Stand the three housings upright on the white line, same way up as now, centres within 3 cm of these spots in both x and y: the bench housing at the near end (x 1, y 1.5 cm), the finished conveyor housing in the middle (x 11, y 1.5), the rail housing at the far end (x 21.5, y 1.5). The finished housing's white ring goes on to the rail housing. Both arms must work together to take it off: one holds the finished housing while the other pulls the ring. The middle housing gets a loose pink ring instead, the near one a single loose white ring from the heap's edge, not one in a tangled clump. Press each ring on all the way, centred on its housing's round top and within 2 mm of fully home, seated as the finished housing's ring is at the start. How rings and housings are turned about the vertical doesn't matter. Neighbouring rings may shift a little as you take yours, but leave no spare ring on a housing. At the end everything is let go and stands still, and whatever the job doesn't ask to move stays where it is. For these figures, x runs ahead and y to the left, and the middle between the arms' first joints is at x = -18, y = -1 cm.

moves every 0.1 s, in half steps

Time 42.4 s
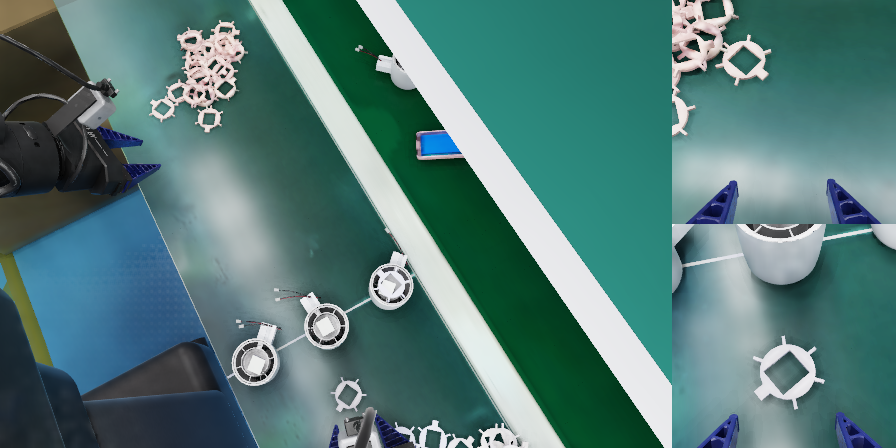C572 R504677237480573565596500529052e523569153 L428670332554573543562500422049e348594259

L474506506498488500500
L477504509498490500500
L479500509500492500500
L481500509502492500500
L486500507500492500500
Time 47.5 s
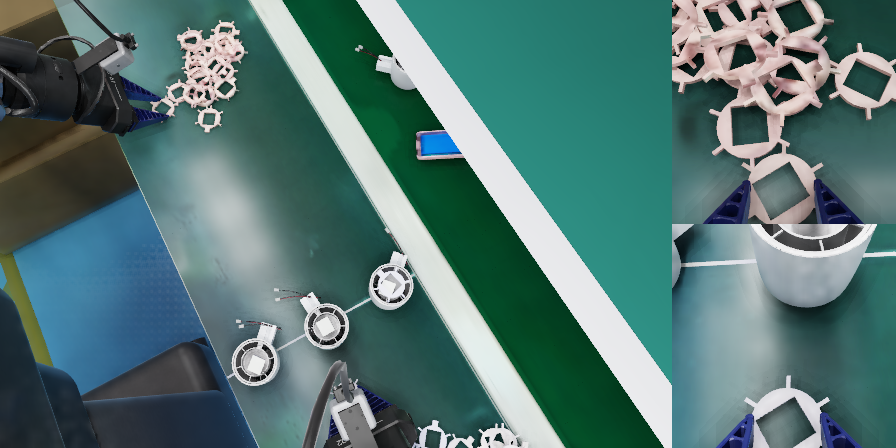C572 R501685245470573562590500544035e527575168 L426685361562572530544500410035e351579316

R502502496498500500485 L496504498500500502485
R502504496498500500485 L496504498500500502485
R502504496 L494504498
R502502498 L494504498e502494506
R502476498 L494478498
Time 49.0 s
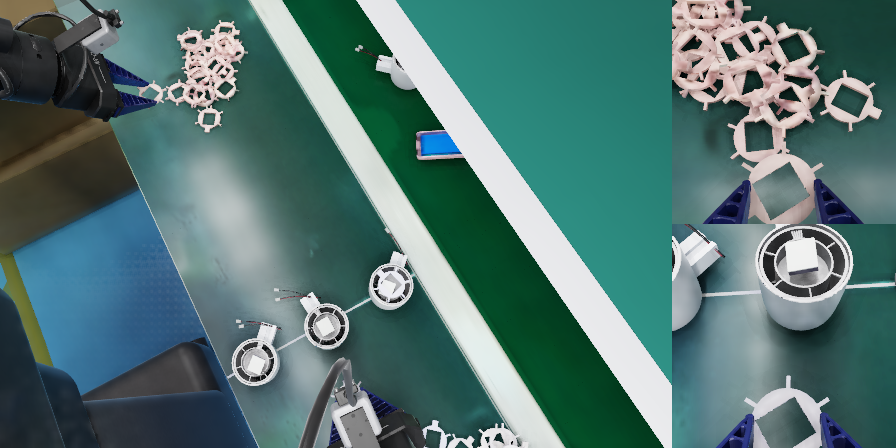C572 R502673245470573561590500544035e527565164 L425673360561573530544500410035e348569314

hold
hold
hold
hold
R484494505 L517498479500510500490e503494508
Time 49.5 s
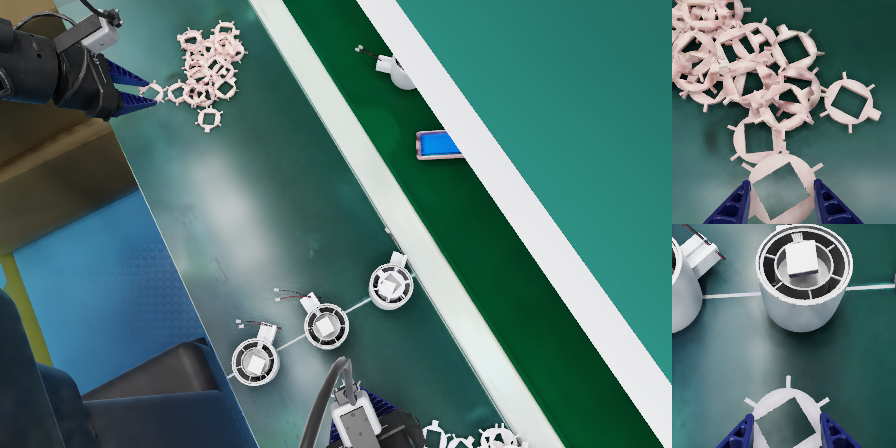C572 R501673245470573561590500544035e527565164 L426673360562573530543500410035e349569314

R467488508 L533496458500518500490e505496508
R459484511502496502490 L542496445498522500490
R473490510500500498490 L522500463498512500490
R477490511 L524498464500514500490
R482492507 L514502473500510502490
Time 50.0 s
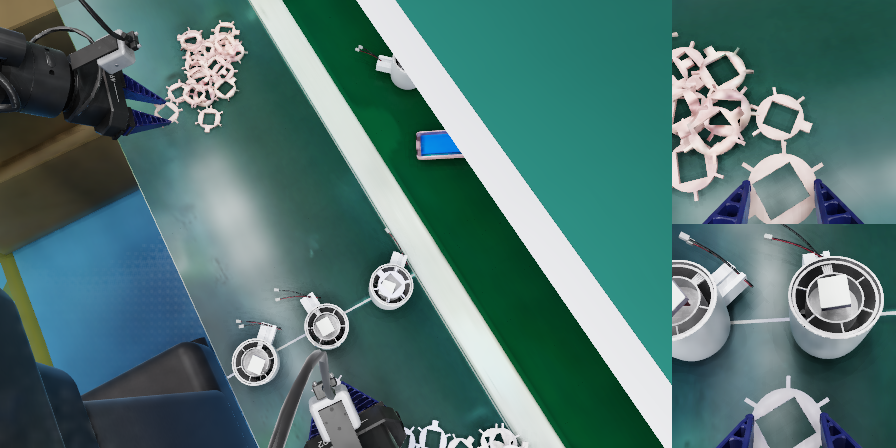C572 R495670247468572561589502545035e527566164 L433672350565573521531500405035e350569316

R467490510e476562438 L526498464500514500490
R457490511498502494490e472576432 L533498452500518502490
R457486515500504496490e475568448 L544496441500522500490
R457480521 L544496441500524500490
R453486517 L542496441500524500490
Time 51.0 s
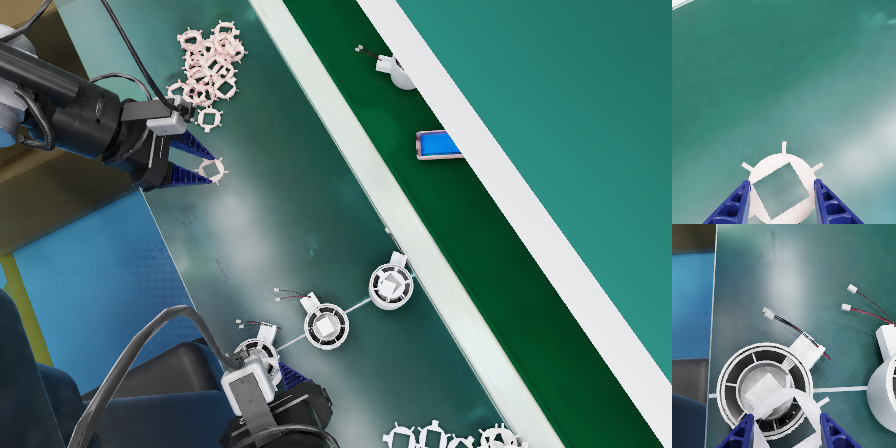C572 R474666253469574561589500545035e522585157 L454670323568573496494500400035e355576322

R471496508 L542496443500522500490e519532513
R488498501 L544494441500522500490e521534513
L544494441500522500490
L544494441500524500490
L544496441500524500490
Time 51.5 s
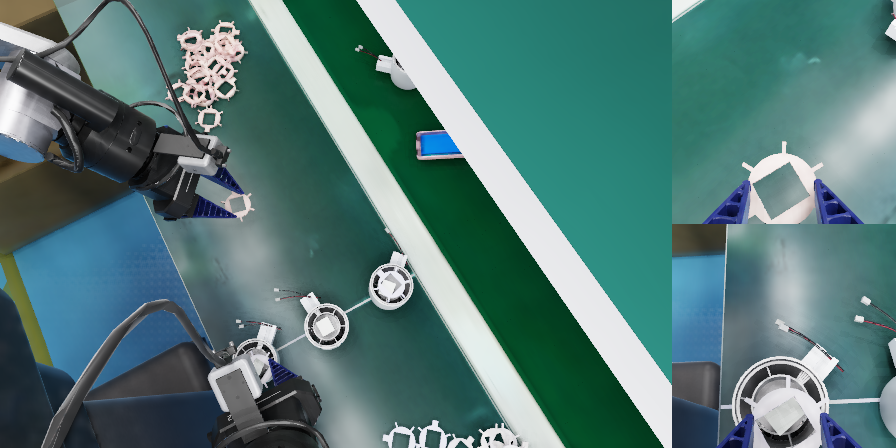C572 R472665254469573561589500545035e521587158 L465668309566573483475500403035e362584326

L542496441500524500490
L542496441500522498490
L544494441500522498490
L544494443500524500490
L544494443500524500490
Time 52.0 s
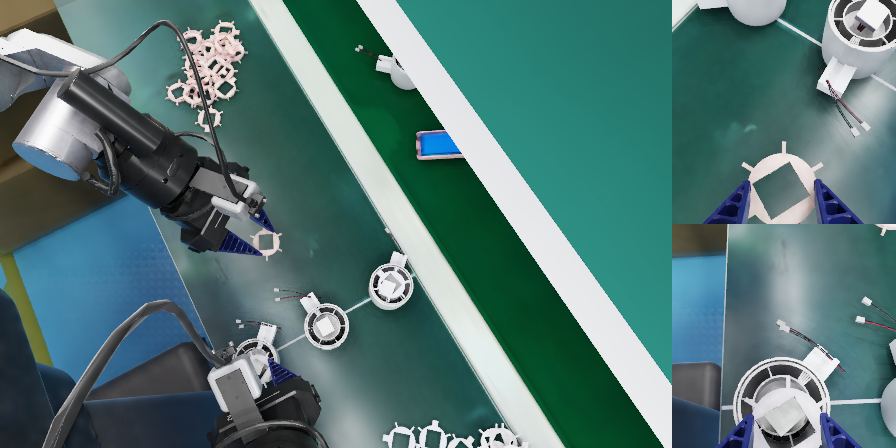C572 R472665254469573561589500545035e521587158 L476667294561573470456500410035e374594331

L542496445500522500490e554548504
L542498443500522500490
L542496445500522500490
L540496444500522500490
L524500468500514500490
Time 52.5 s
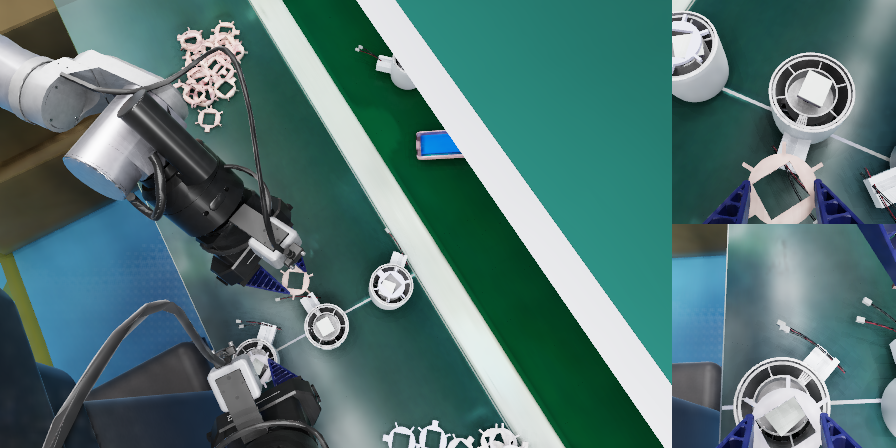C572 R472665254469573561589500545035e521587158 L486665280555573459440500420035e388604331

L520500471500512500490
L522502469502512502490
L524498468500512500490
L515502481500508500490
L509504485500508502490
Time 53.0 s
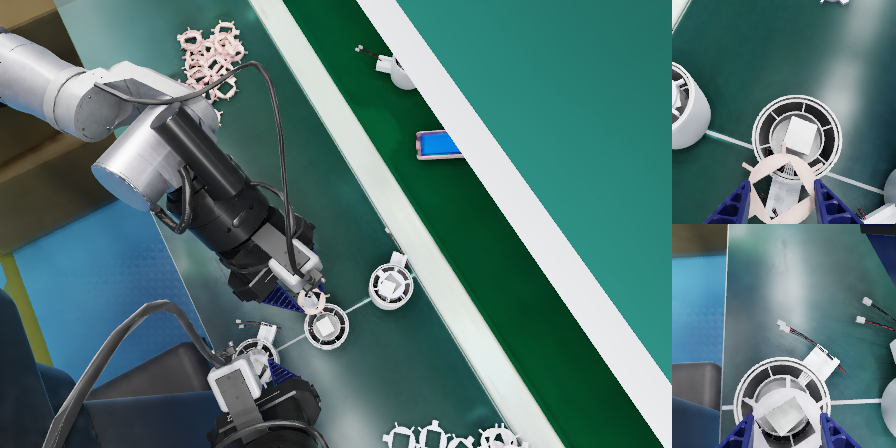C572 R472665254469573561589500545035e521587158 L491665274551573454433500426035e397608331

L509502483500508502490
L511502485502506500490
L507502486
L505502490500504500490
L505502492
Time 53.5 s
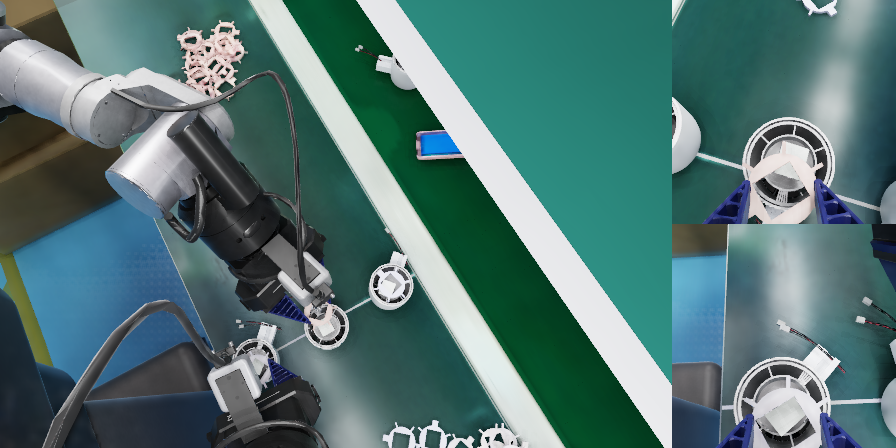C572 R472665254469573561589501545035e521587158 L493665270549573452430500429035e401609331

L504504494500504500490
L505504492
L505504492502504502490
L502502494
hold
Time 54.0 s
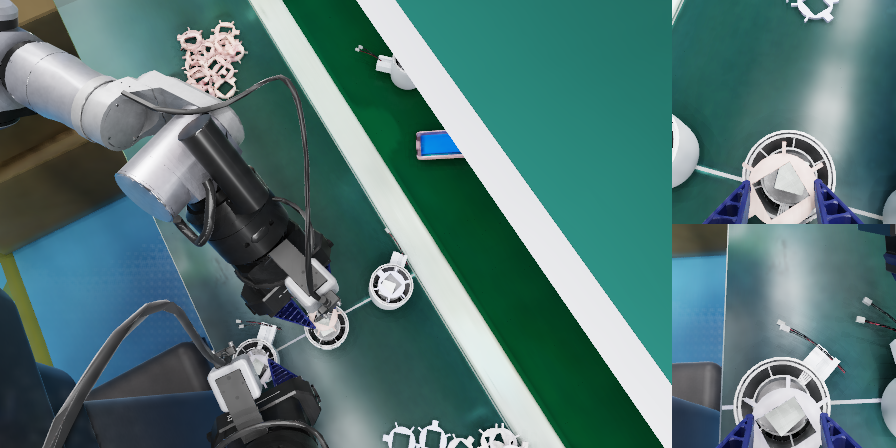C572 R472665254469573561589501545035e521587158 L495665269548573451428500430035e404610330

L498504500
L498504500
L498504500
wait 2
R489508509 L503510490
R481516519 L507518482
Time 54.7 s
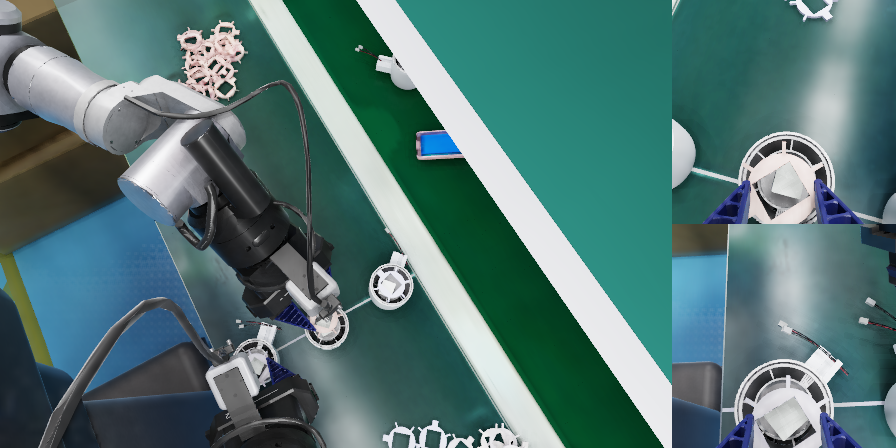C572 R471666255469573560589501546035e521588159 L495666268547573451428500431035e404611330

R485512515 L505514486
R498514506 L502516498
R504520502 L502520502
R500514502 L500516500
R500512502 L498514500
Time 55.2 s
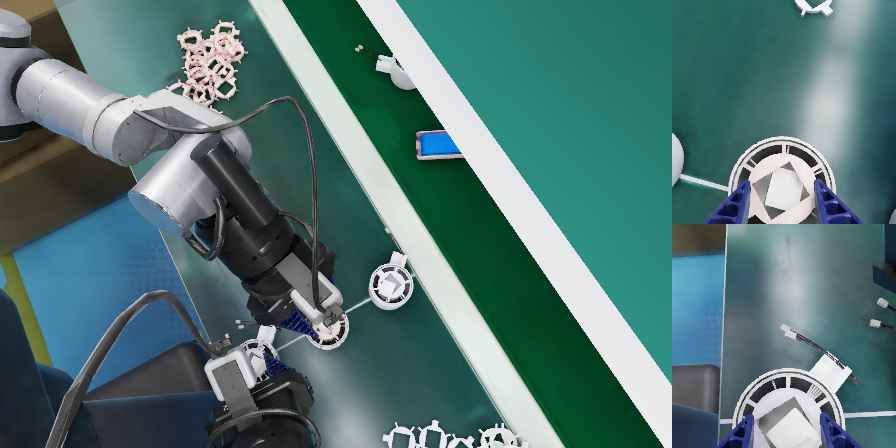C572 R470670256469573560589501545035e520592161 L496670266547573451428500430035e405613328

R498514502 L500514500
R500512500 L498512502
R500510500 L498510502
R500508502 L498510500
R500506500 L498508500
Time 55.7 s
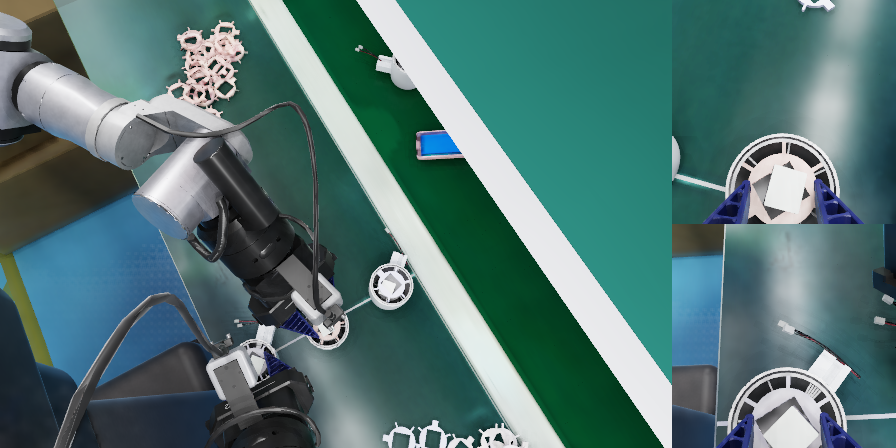C572 R470672256469573561589501545035e519593161 L496672266547573451428500430035e405613327

R500506500 L498506502
R500506498 L498506502
R500498498 L498498502
R500490498 L498490502
R500492498 L498490502
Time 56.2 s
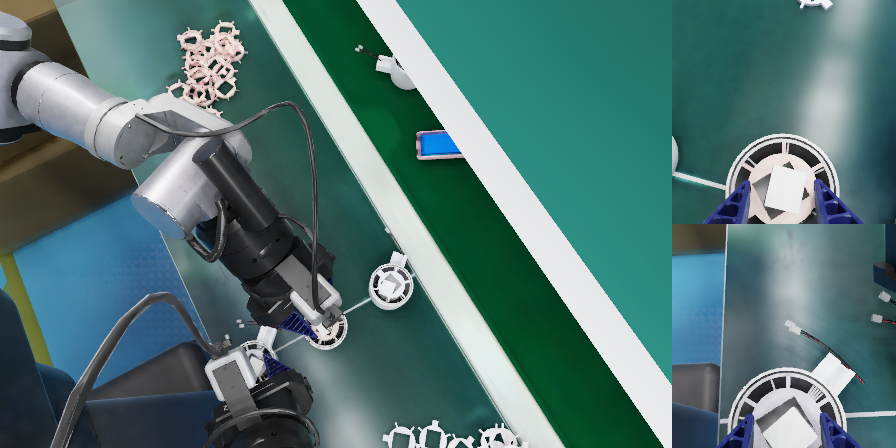C572 R469672256469573560589501545035e519593161 L495671266547574451428500431035e405613327

R502494502 L502492500
R502496502
R502496504
R500496504
R500496504
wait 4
R500506500 L500506502
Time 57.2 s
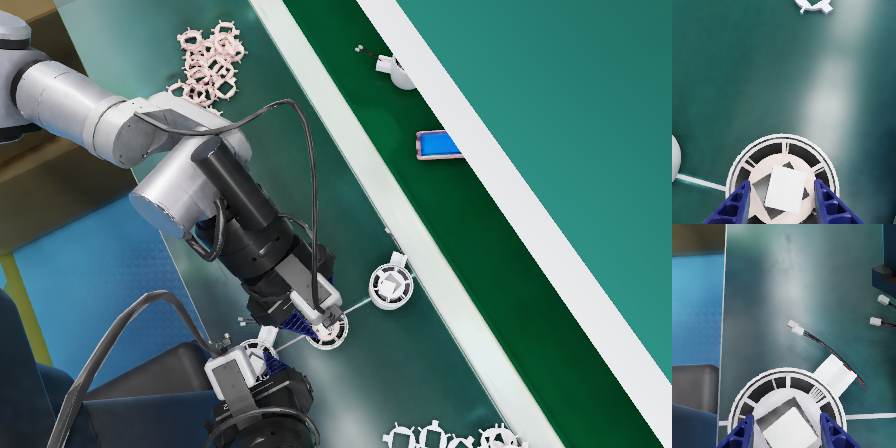C572 R470671256469573561589500545035e520593161 L496670266547573451428500430035e405613327

R500512500 L500512502
R500512498500498500516 L500512500500500500516
R500506496500498500516 L498508498498500500516
R500504498500500500513 L496504498500500500512
R500504498 L494504500
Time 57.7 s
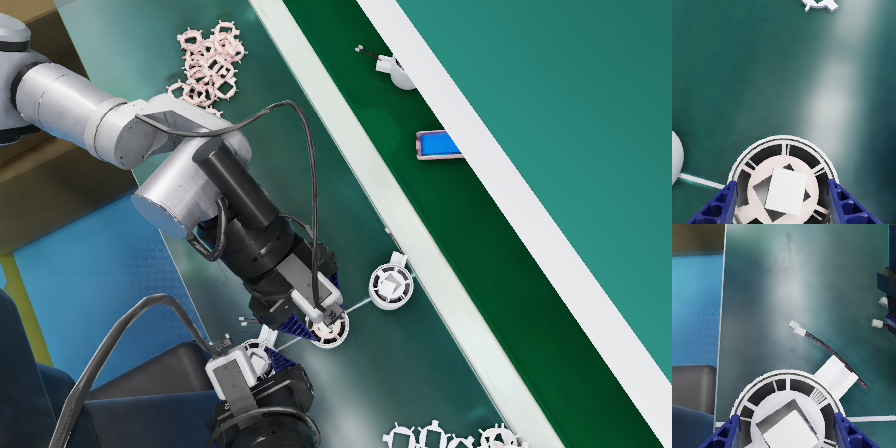C572 R470672257468573561589500546050e519593161 L496672267548573451428501430050e404613327

R500504498 L496502498
R500502496 L496504498
R500502496 L496504498
R507480490 L489478507
R513460485 L483452515
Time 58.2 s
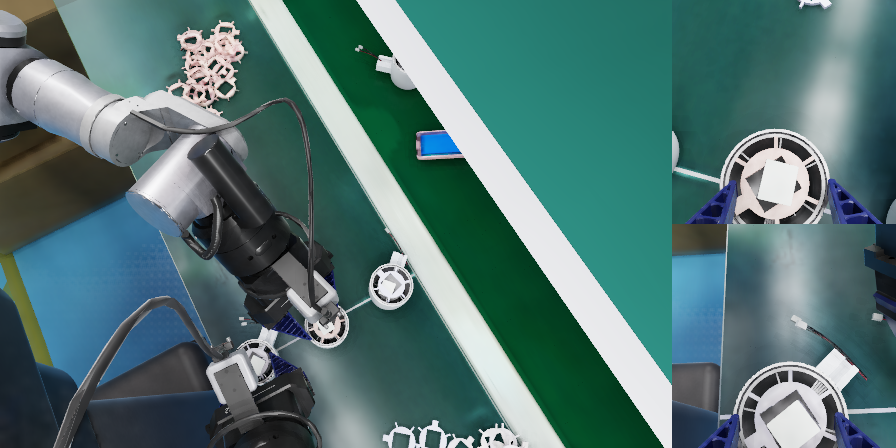C572 R470670255468573560589501546050e520591160 L494669268547574451428500430050e403611329

R530438476 L472430534
R541432463 L459424547
R538440464 L461434546
R528452472e495442462 L470444536
R513474487e493474478 L483468519
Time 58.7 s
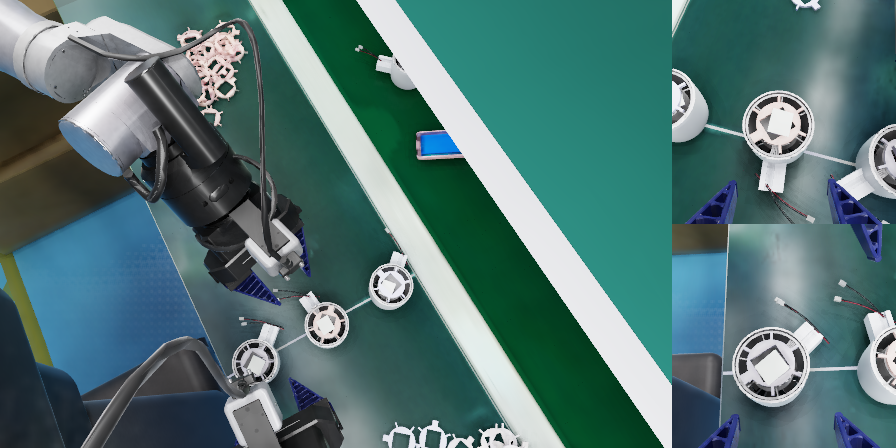C572 R478657247469573560589500546050e521574151 L485654277547573451428500430050e394598337

R506490498 L497488508
R498496502
hold
hold
hold
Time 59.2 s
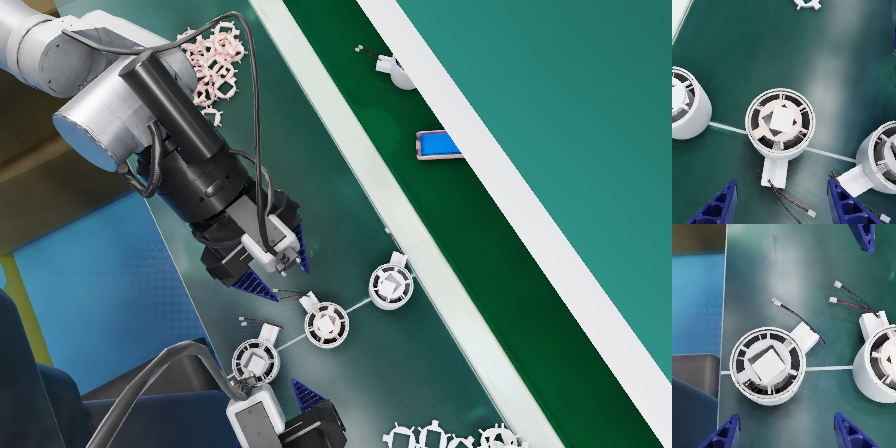C572 R479656247469573561589500546050e521574150 L485654277547573451428500430050e394597338

hold
hold
hold
hold
hold
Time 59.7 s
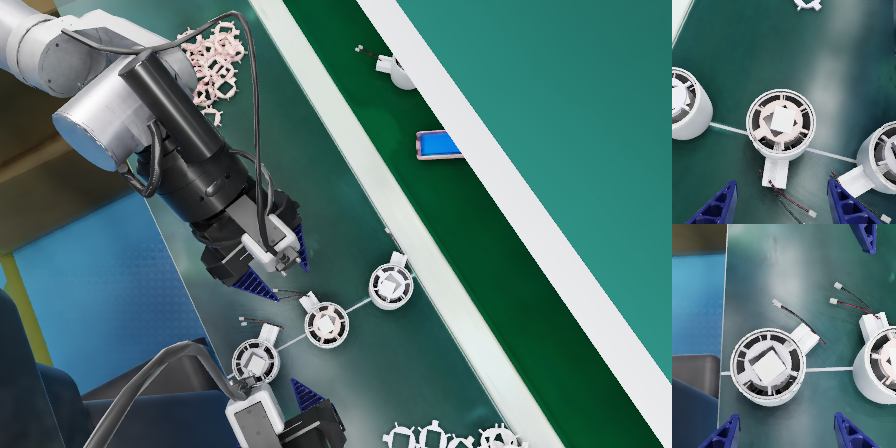C572 R479656247469573561589500546050e521574150 L485653277548573451428500430050e394597338

hold
hold
hold
hold
hold
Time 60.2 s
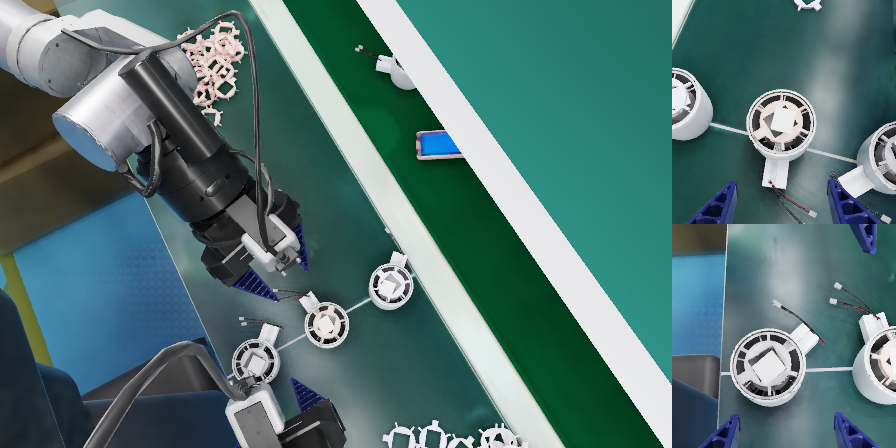C572 R479656247469573561589500546050e521574150 L485653277548573451428500430050e394597338

done
